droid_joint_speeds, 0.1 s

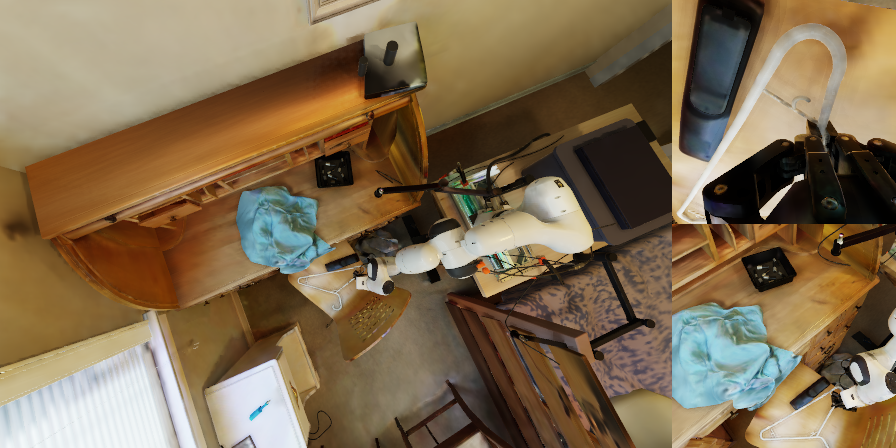R joints -3 93 2 -64 -77 168 47, 650 18 -321, 32 -19 -93, -35 89 -30, 8. Camera 720 -140 1063, -6 -14 -99, -93 37 0

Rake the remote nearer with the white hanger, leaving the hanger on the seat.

[-0.05, 0.14, 0.10, 0.18, 0.12, -0.08, -0.24, 1.00]
